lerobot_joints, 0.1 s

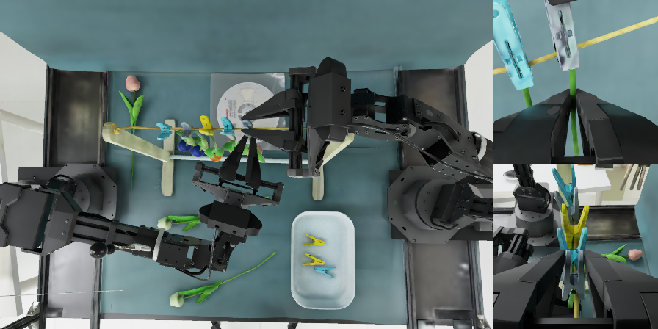R joints -23 -12 -3 35 39 -38, 118 -9 473, 3 95 -32, 100 -2 2, 13. L joints -13 15 -6 93 89 -96, 110 -3 393, 97 -24 5, -24 -97 -6, 1. Camera 7 -20 975, 10 4 -99, 1 -100 -3
{"right_j1.pos": -23.5, "right_j2.pos": -12.1, "right_j3.pos": -2.6, "right_j4.pos": 35.5, "right_j5.pos": 39.4, "right_j6.pos": -38.4, "right_grip.pos": 21, "left_j1.pos": -12.5, "left_j2.pos": 14.6, "left_j3.pos": -5.8, "left_j4.pos": 93.3, "left_j5.pos": 88.7, "left_j6.pos": -96.3, "left_grip.pos": 2}

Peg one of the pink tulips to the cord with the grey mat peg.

{"right_j1.pos": -23.5, "right_j2.pos": -12.7, "right_j3.pos": -1.7, "right_j4.pos": 35.3, "right_j5.pos": 39.2, "right_j6.pos": -38.2, "right_grip.pos": 16, "left_j1.pos": -12.5, "left_j2.pos": 14.6, "left_j3.pos": -5.8, "left_j4.pos": 93.3, "left_j5.pos": 88.7, "left_j6.pos": -96.3, "left_grip.pos": 0}
